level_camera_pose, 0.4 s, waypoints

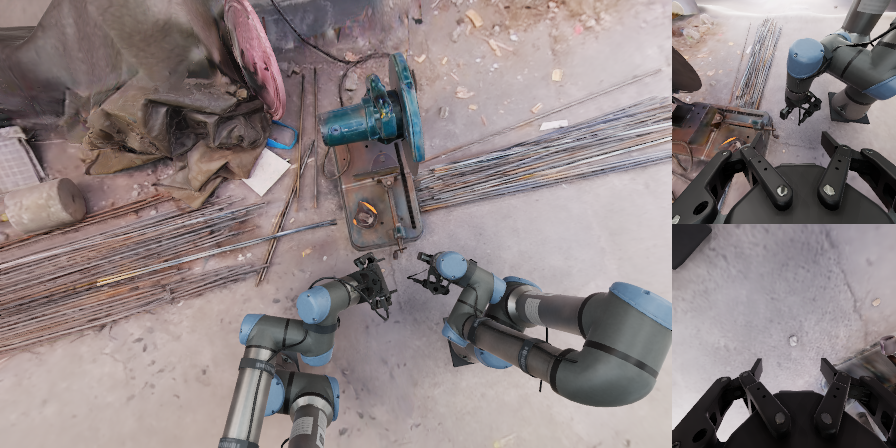R 356 1372 78, 12 99 7, -93 9 35, 88. L 148 1101 28, 66 71 24, 35 0 -94, 87. Camera 1467, 0 99 16, 100 0 0
R589843270512599507407509535088 L537775257566571524535500406087

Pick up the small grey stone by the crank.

R590845268514599507405511529088 L537775257567571524535500406088
